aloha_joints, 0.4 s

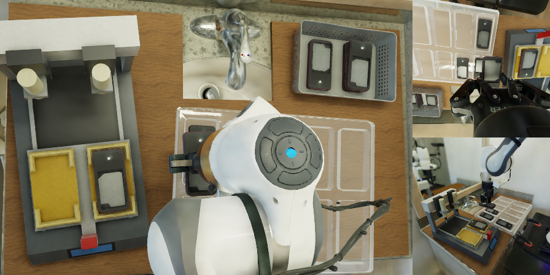R joints 1 1 8 -144 1 144 0, 451 75 152, -2 2 -100, -11 99 2, 54. Camera 435 236 868, 8 -23 -97, 6 -97 23
[0.016, 0.014, 0.140, -2.519, 0.021, 2.513, 0.000, 0.62]

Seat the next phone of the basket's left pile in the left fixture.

[0.099, -0.036, 0.226, -2.575, 0.007, 2.539, 0.169, 0.16]
